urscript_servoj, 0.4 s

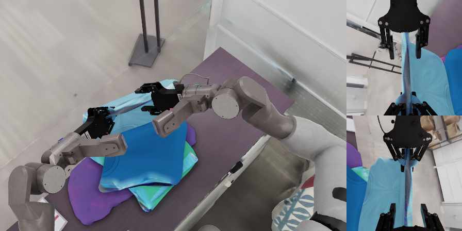R joints 18 48 -9 -118 -19 23 55, 519 -203 393, 76 41 -50, 61 -21 76, 46. L joints -65 19 62 -69 -2 -13 -45, 553 -121 386, 22 -89 -41, -61 20 -77, 10. Camera 142 58 1195, 32 -32 -89, -71 -71 0
servoj([0.3210, 0.8428, -0.1631, -2.0644, -0.3232, 0.4001, 0.9531]) # right
rq_move(89) # right
servoj([-1.1358, 0.3322, 1.0788, -1.2107, -0.0428, -0.2192, -0.7802]) # left
rq_move(220) # left

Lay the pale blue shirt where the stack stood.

servoj([0.3544, 0.8150, -0.2090, -2.0298, -0.3475, 0.3940, 0.9392]) # right
rq_move(87) # right
rq_move(255) # left
